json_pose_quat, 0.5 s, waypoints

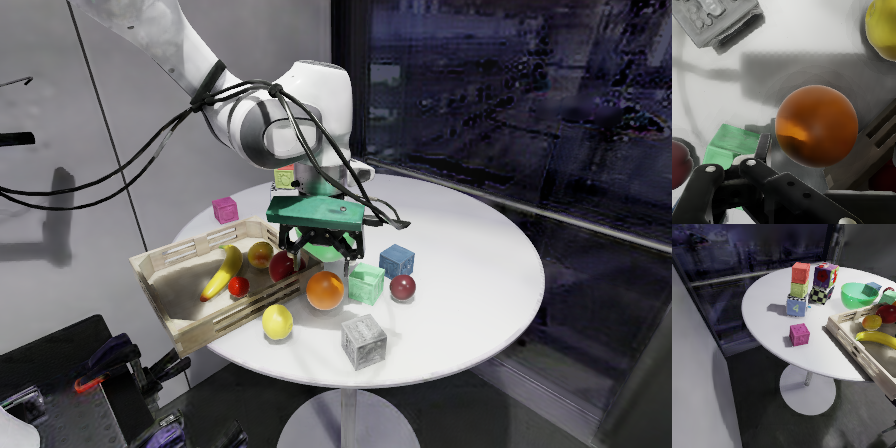R 511 -100 80, -2 1 -100, -58 81 2, 88. Camera 178 -490 459, 60 64 -48, 72 -69 -1
{"arm": {"position": [0.511, -0.100, 0.080], "rotation": [0.009, 0.307, -0.952, -0.010], "gripper": 0.088}}

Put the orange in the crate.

{"arm": {"position": [0.514, -0.102, 0.030], "rotation": [0.001, 0.306, -0.952, 0.002]}}
